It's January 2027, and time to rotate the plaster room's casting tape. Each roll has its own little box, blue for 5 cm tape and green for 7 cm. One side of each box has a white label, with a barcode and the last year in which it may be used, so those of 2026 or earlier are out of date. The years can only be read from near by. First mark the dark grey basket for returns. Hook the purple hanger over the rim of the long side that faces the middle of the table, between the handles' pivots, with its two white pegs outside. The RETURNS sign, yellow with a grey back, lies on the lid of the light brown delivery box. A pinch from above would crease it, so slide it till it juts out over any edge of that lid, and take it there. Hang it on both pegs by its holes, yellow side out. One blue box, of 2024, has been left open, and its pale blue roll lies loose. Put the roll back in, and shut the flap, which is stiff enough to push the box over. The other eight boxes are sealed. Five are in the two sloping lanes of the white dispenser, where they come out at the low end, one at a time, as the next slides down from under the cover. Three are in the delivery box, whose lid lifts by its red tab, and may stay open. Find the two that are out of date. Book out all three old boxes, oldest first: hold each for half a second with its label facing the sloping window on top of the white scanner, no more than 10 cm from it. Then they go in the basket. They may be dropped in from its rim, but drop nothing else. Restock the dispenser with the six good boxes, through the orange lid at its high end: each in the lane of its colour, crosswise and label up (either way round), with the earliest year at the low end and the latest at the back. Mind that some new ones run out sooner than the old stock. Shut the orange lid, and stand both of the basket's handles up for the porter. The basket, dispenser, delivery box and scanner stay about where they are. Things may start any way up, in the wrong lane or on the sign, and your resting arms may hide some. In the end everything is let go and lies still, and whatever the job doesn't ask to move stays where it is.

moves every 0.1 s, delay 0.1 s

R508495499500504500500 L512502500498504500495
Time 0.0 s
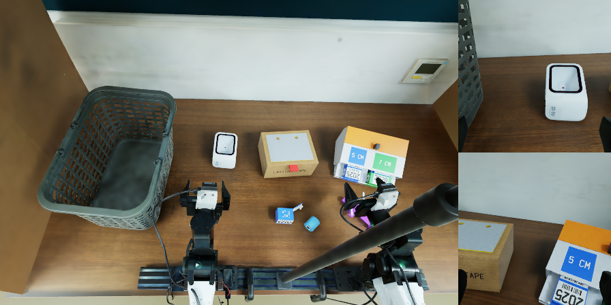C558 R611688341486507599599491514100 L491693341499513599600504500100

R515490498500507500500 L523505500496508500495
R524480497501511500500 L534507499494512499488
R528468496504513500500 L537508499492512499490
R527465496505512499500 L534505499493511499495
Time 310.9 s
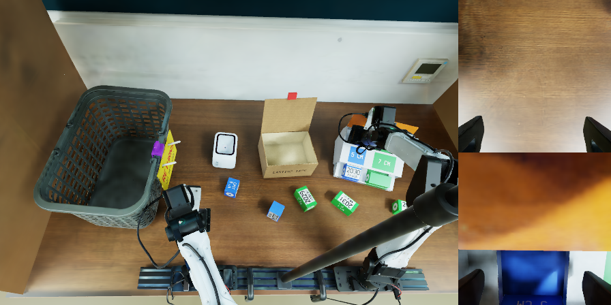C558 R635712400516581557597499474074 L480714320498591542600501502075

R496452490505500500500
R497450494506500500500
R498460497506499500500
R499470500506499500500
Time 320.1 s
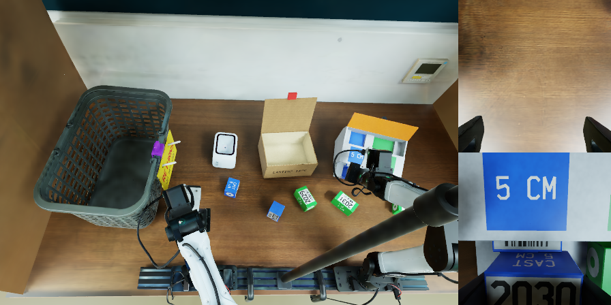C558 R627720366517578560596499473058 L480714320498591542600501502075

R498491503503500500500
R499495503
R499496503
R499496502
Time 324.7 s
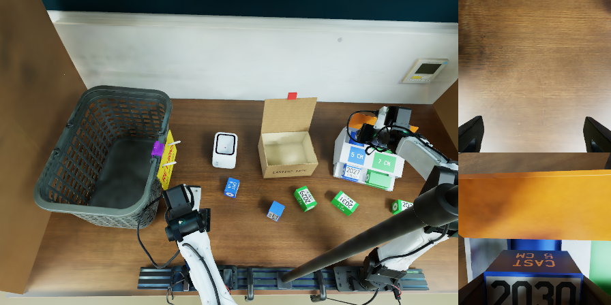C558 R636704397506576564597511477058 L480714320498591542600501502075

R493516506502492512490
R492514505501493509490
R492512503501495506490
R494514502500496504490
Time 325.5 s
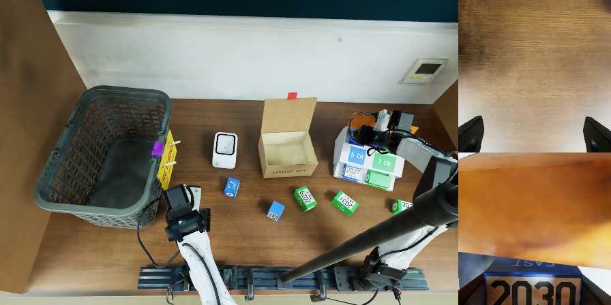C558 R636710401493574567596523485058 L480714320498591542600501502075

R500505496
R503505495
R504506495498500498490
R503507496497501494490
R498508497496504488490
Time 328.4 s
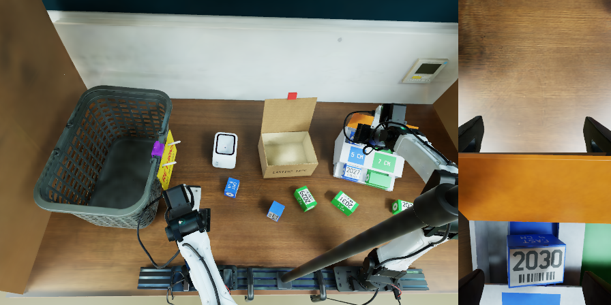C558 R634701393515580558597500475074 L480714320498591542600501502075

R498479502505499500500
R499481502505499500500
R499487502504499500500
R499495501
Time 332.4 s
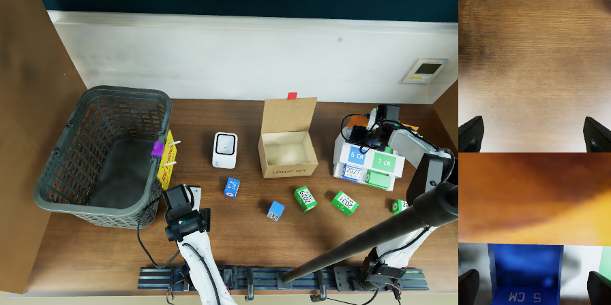C558 R637713398512585551597501475081 L480714320498591542600501502075

R491463481
R493466490504502499500
R495474496505502499500
R496485498503502499500
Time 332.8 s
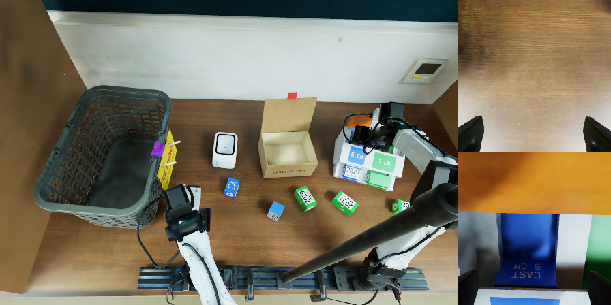C558 R635707393512586549597501475081 L480714320498591542600501502075

R496490497
R496490497
R496490497
R497491497
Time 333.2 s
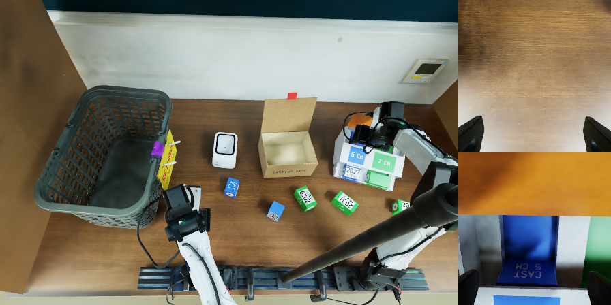C558 R635706393512586550597501475081 L480714320498591542600501502075

R499494497
R500499498
R500502498
R500503498
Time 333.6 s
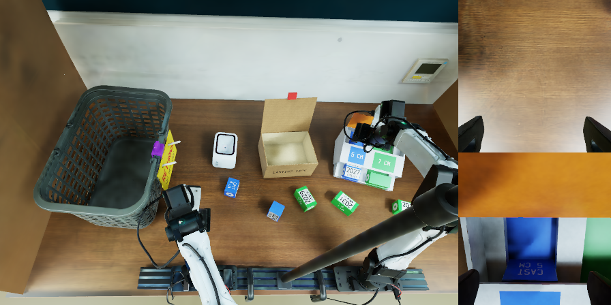C558 R634703393514585551596501473081 L480714320498591542600501502075

R499502499
R499502499
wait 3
R507501494499500500500
R515502488497501501500
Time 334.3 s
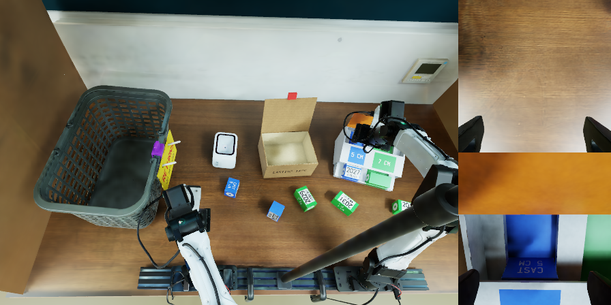C558 R634704392514585551596500473081 L480714320498591542600501502075

R522502478496500501506
R529501472496499502506
R522500478497498501500
R519502478496496502505
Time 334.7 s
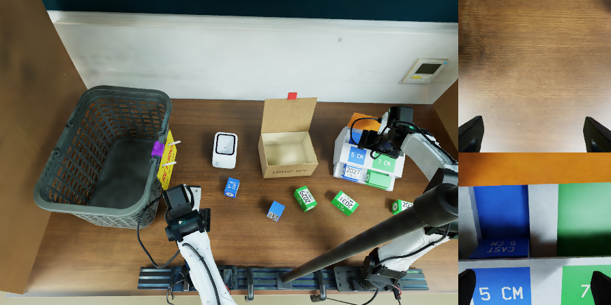C558 R641705384515588545595499470087 L480714320498591542600501502075

R518505475495495503505
R523507469494496503500
R523506468495495503505
R521507467495494503505
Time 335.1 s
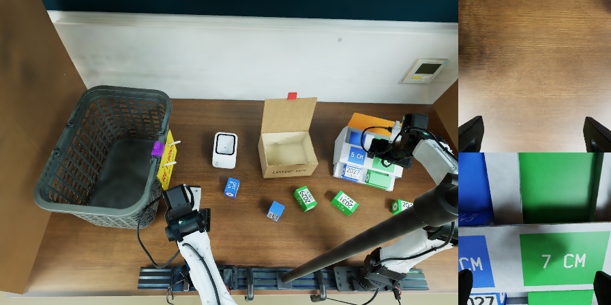C558 R647707376514591539595499470091 L480714320498591542600501502075

R520508466495493503500
R519509466495493503500
R519510466495493503500
R519510467496494504500
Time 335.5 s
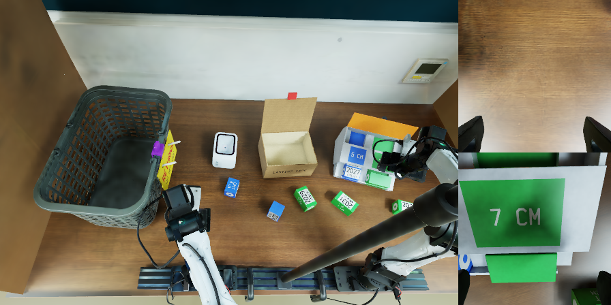C558 R655710362511594531596499471095 L480714320498591542600501502075

R519511467497494503500
R519511467497494503500
R518511468498494503500
R512507480499494502500
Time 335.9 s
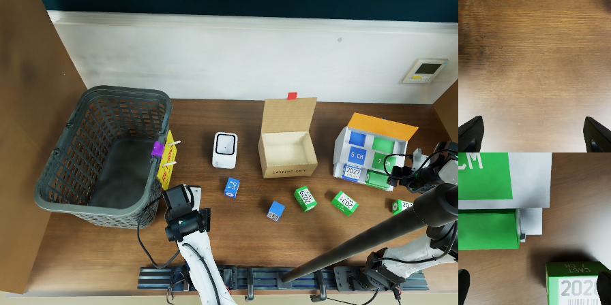C558 R661714350508596526596500471095 L480714320498591542600501502075

R510506483500495502500
R509505485501495502500
R511506483501497502500
R510505486501497502500
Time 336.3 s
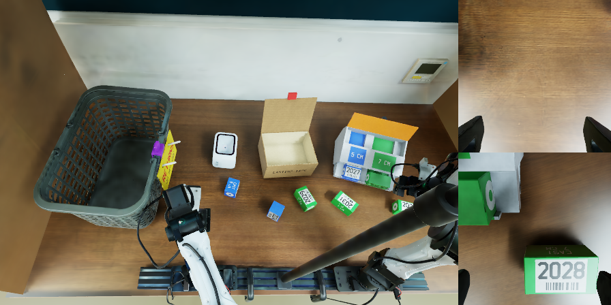C558 R666717342507597523596500473095 L480714320498591542600501502075

R507504491502497502500
R506503493502497501500
R505503495502497501500
R506501496503497501500
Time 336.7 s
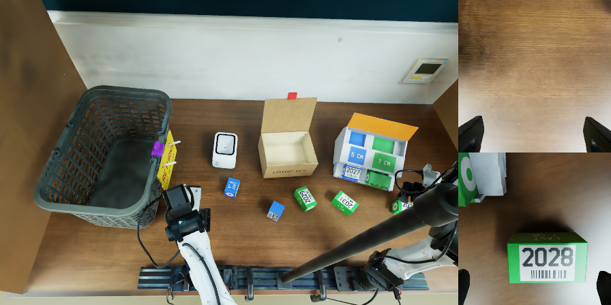C558 R668719337506598521596500473095 L480714320498591542600501502075

R507501497503498501500
R507502497503498500500
R507502498503498500500
R505501499503498501500
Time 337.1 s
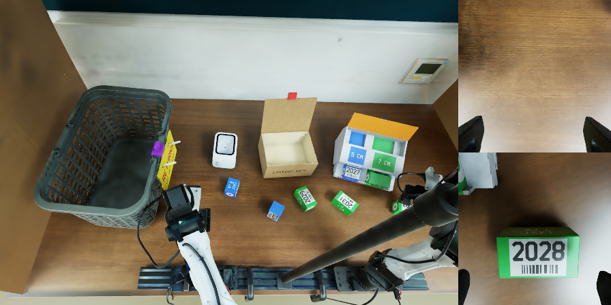C558 R669719335506598521596500473095 L480714320498591542600501502075

R504500501504498501500
R502500503504498501500
R501499503503498501500
R502499503503498501500
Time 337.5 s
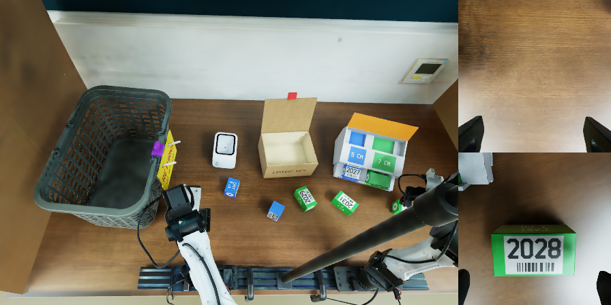C558 R670720334506598521596500473095 L480714320498591542600501502075

R502499503503498501500
R502499503503499501500
R501499503
R500499502
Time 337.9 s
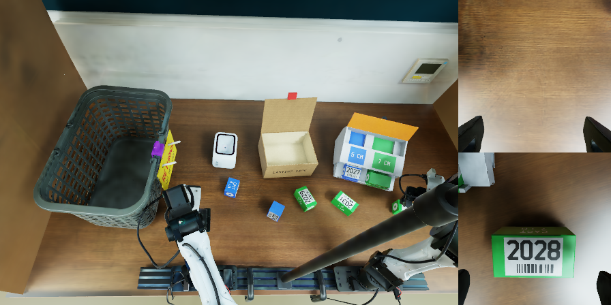C558 R670720334506597523597501474095 L480714320498591542600501502075

hold
hold
hold
R501506503
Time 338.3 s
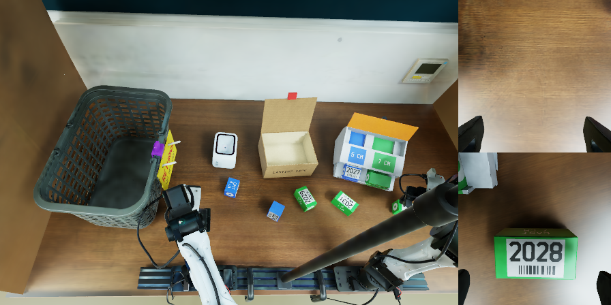C558 R670719335505597524597502475095 L480714320498591542600501502075

R501512507500499499500
R499518506
R495526503497499503500
R493530502496500504500
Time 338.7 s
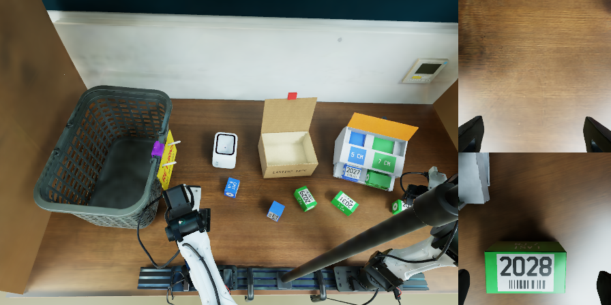C558 R673720337509596528597499474095 L480714320498591542600501502075

R492531502496499504500
R491530502496499504500
R491530502496500504500
R491523501496500503500
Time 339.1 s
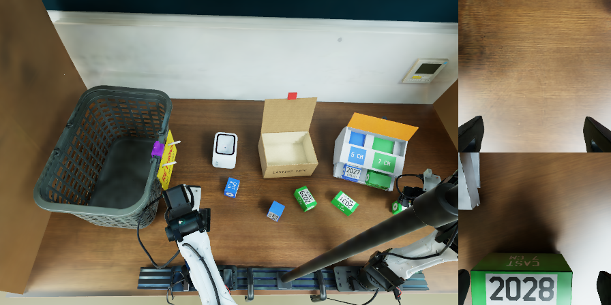C558 R674726339508596527597499475095 L480714320498591542600501502075

R490517499496500503500
R491512498496501503495
R492511497496501503495
R492511497496501503490
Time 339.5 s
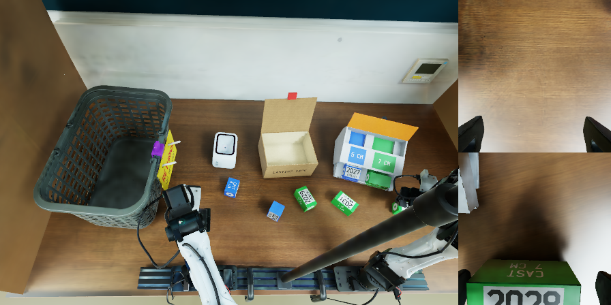C558 R673729340508596527597499476094 L480714320498591542600501502075

R492511497496501503490
R494510497497501502490
R497506496498501501490
R499503497498501500490
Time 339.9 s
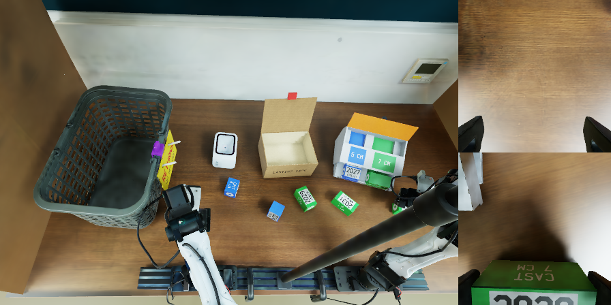C558 R672731340505597525597501476079 L480714320498591542600501502075

R500502498499501500490
R500502499499500500495
R499502499499500500495
R499492499499500500495
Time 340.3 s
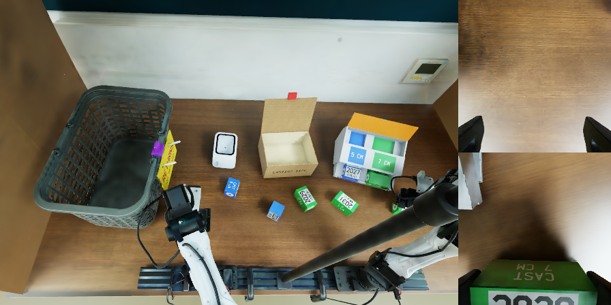C558 R671731339505597525597501476077 L480714320498591542600501502075

R499482499500500500505
R500472500
R504462503
R510463510505500496500
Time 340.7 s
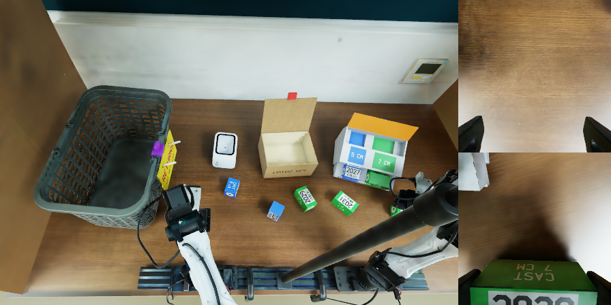C558 R669731337502598521597503475078 L480714320498591542600501502075

R515467515507500493500
R513473513507500494500
R510477510506500495500
R510477510506499495500
